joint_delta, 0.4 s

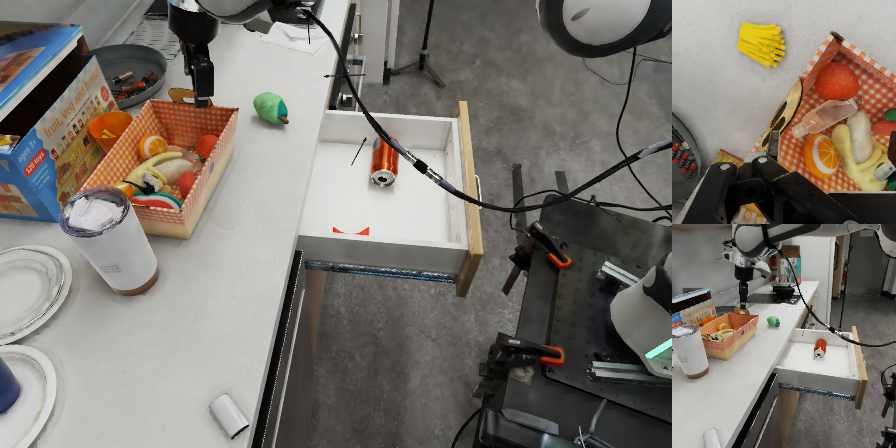R joints -11 50 21 -55 -18 116 -38, 833 17 352, 24 2 -97, -70 70 -16, 80. Camera 341 538 809, 26 -58 -77, -91 -40 0

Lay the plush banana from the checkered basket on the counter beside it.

R536478523409453619353499
